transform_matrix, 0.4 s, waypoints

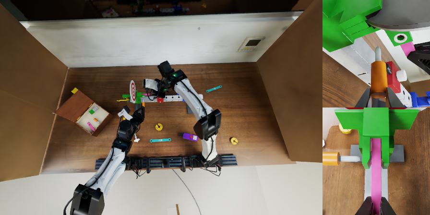R 387 75 214, 1 65 -76, 100 0 1, 7. L 304 132 188, 89 -37 -26, 7 -46 89, 13. Camera 40 22 909, 35 0 -94, -3 -100 -1
right matrix: 0.000 1.000 0.007 0.387 0.761 -0.004 0.649 0.075 0.649 0.006 -0.761 0.214; gripper: 0.007
left matrix: 0.446 0.068 0.893 0.304 0.809 -0.457 -0.369 0.132 0.383 0.887 -0.259 0.188; gripper: 0.013

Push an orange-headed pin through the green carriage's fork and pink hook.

right matrix: 0.001 1.000 0.005 0.386 0.761 -0.004 0.648 0.075 0.648 0.003 -0.761 0.214; gripper: 0.000
left matrix: 0.434 0.030 0.900 0.308 0.808 -0.455 -0.375 0.129 0.399 0.890 -0.222 0.204; gripper: 0.000
